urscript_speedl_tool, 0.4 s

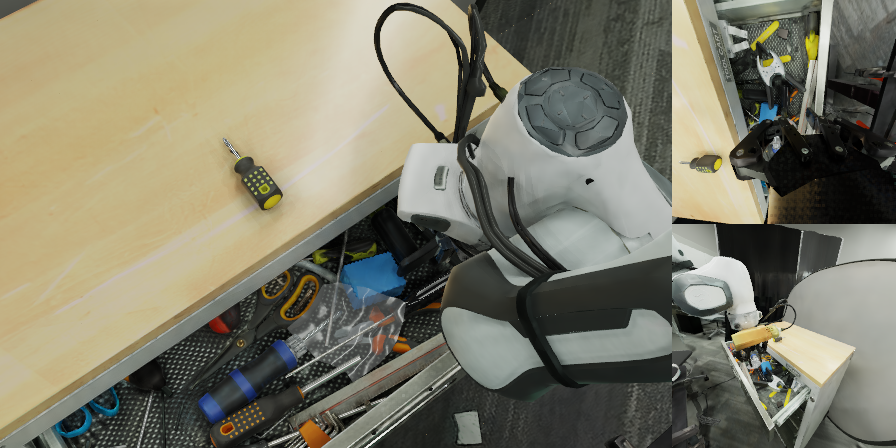R 125 765 370, -9 99 15, 54 17 -82, 40. Camera 767, 0 87 48, 100 0 0

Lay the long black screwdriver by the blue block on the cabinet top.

speedl(in_tool([-0.001, -0.002, 0.031, 0.00, 0.00, 0.00]), a=5)
rq_move(140)
